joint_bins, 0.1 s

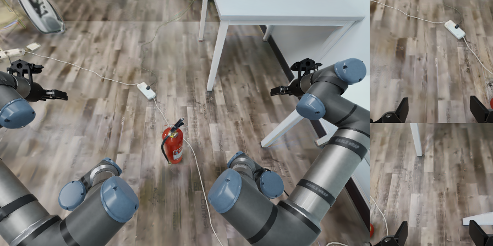R joints 44 -127 111 -95 -70 -43, 375 -516 712, 49 0 -87, 0 -100 1, 88. L joints -45 -54 -110 -86 71 42, 374 512 716, 47 1 -88, 0 -100 -1, 87. Camera -105 -12 1277, 51 -6 -86, -6 -100 3

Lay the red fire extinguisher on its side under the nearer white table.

134 128 128 128 125 115 255 128 128 128 128 128 128 254
